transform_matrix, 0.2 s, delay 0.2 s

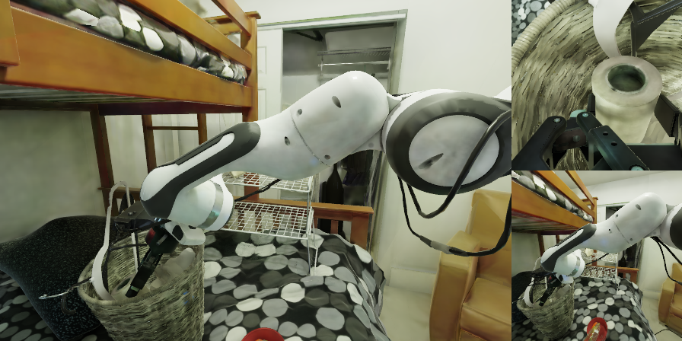R 643 522 199, 13 52 -84, 93 -36 -8, 60. Camera 57 534 590, 84 -49 -22, -50 -86 0
matrix: 0.348 0.929 0.128 0.643 0.774 -0.362 0.519 0.522 0.529 -0.081 -0.845 0.199; gripper: 0.060

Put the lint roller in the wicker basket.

matrix: 0.326 0.938 0.118 0.635 0.779 -0.337 0.529 0.529 0.536 -0.080 -0.841 0.204; gripper: 0.019
